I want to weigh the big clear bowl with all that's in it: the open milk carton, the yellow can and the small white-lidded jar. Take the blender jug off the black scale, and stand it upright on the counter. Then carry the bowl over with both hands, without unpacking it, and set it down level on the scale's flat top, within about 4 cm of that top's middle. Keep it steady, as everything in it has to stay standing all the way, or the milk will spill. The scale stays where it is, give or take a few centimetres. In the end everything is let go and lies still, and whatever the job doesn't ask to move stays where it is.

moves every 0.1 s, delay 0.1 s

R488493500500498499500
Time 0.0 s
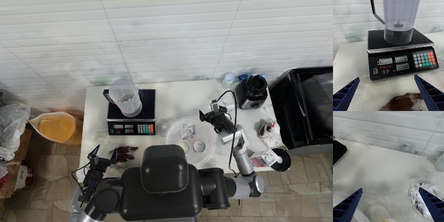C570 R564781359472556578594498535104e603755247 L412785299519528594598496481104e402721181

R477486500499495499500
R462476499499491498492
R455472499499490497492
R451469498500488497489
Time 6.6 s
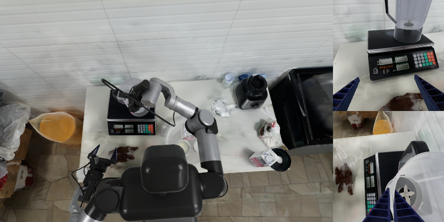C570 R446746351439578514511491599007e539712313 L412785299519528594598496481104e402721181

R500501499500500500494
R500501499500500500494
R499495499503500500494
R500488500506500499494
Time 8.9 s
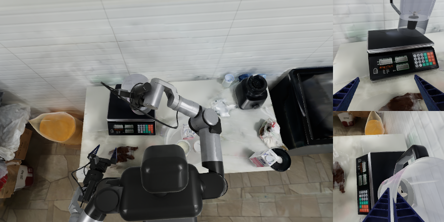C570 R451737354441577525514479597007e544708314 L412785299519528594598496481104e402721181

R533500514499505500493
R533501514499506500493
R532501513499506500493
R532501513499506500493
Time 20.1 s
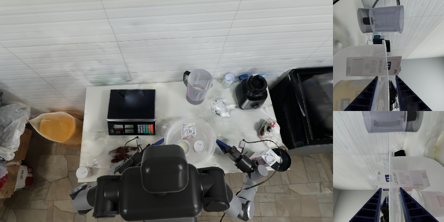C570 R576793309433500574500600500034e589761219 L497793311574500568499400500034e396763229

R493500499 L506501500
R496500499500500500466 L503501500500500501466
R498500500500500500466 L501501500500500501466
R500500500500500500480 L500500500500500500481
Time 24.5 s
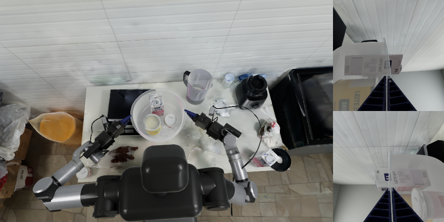C570 R524755346425500566500600499005e596761239 L451755339566500576498400501005e372724237

R482499513 L480502512
R482499513500498500495 L480501512501498502495
R475500519 L473502516
R470498523501498501495 L468501519500497501495
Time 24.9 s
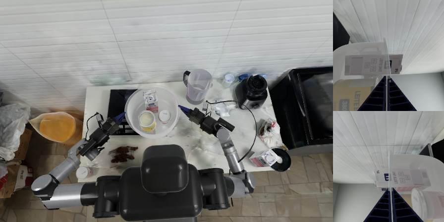C570 R516756353423501564500600499005e595762249 L442756344564500577499400501005e372721240

R482499513 L480500512
R481499513500498500495 L479501513
R474499519 L472501517500498501495
R469497523501498500495 L467500520501497502495
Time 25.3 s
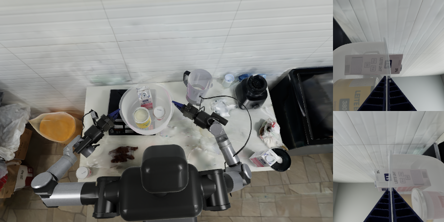C570 R507756360422501562500600499005e592763259 L433756349563500578498400501005e372720242

R481498513 L478500513501497502495
R481498513 L478500513501497501495
R474499519500498501495 L472500517
R469498522 L467499521500497501495
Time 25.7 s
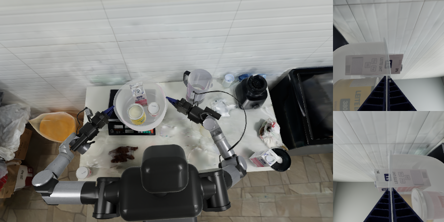C570 R498756367420501560501600500005e587763268 L425756354561500579499400501005e372720245

R481498513 L478499514
R480499513 L477500514
R474500518500499500495 L471501517500498500495
R472498519 L468499520501497501495
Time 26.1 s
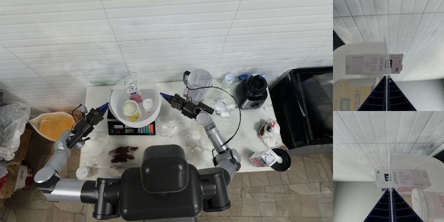C570 R489756374419501559500600500005e580763276 L416757360560500580499400501005e373722249

R481498513e479500515 L477499515501497501495
R485504509e480503508 L482505512
R487508508 L484509510
R488508507 L485508509
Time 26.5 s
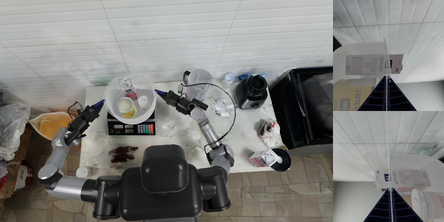C570 R482758379419501559501600500005e572764282 L409759364559500581499400501005e374725253

R490505506 L486505509
R492504505 L488504508
R493502504 L489503506
R494501503 L490502506
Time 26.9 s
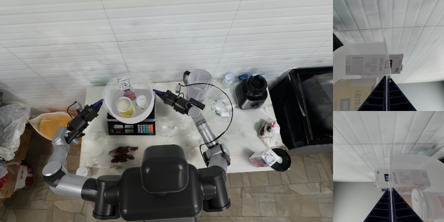C570 R479762381419501559501600500005e568764283 L406762366559500581499400501005e376729256

R494501503 L491501506
R494501503 L491501505
R494500502 L490501505
R495500502 L491501506
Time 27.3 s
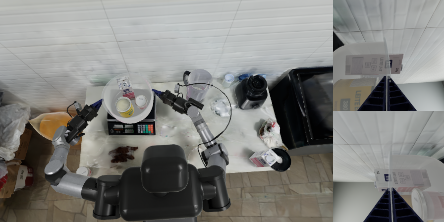C570 R477763382419501559501600500005e566765284 L405763367559500581499400501005e377730257

R496500502 L492500505
R497500501 L493500503
R497500500 L493500503
R497500500 L494499503
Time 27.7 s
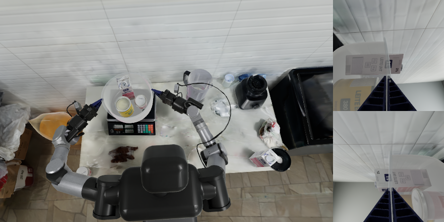C570 R477763382419500559500600500005e565765284 L404764368559500581499400500005e377731258

R497500500 L494499503
R497500500 L494499503
R498500500 L494499502
L495500502
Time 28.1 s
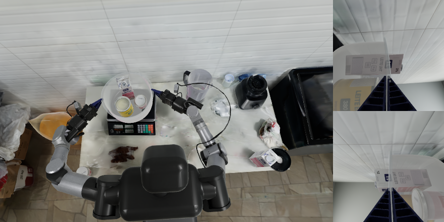C570 R476763382419500559500600500005e565765284 L404764368559500581499400500005e377731258

L496500502
L497500501
L498500501
L498500500
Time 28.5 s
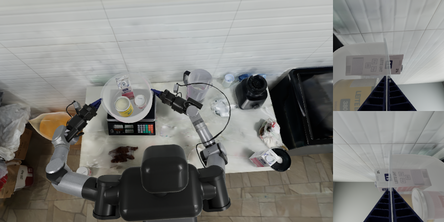C570 R476763382419500559500600500005e564765284 L403764368558500581500400500005e377731259

hold
R501500500500499500514 L498500500500500500514
R501500500500499500511 L498500500500500500512
R501500502500500500508 L501500500500500500508
L502504498
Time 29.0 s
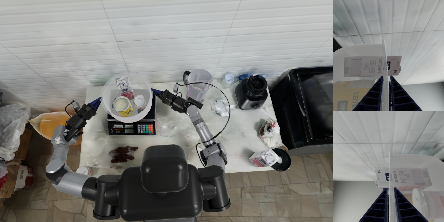C570 R476763382419500558500600500015e564764285 L402762369557499582499400500016e377731259

L502504498
L502504499
R508500495500500500521 L496504492499501500520
R516500490500500500521 L489503485499500500520
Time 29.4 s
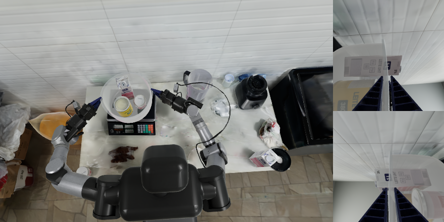C570 R476763382418500558500600500019e565765284 L402762368558499581499400500020e377730258

R522499483500500500511 L485502476499499501511
R521497479 L489498472
R518497480 L493499475
R513498485 L495500482
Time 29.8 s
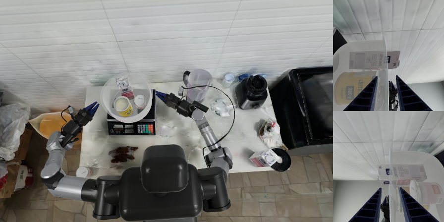C570 R484762375418500558500600500035e572766278 L397762359557500582500400500035e374727252

R512490483 L496491479
R514480478 L496480474
R508486484 L499487483
R501497494 L502499494
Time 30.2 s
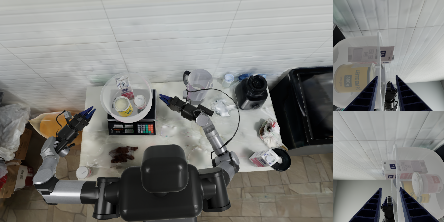C570 R489757368419500558500600500035e580765273 L395757351557500582500400500035e372720245

L501502499
hold
hold
hold
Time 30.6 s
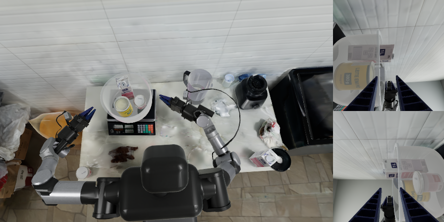C570 R490757368419500558500600500035e581765272 L395757350558500582500400500035e372719245

hold
hold
hold
hold
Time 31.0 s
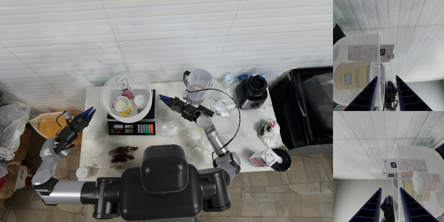C570 R490757368418500558500600500035e581765272 L395757350558500582500400500035e372719245

hold
hold
hold
hold
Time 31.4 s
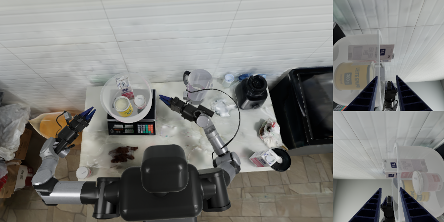C570 R490757368418500558500600500035e581765272 L395757350558500582500400500035e372719245

done
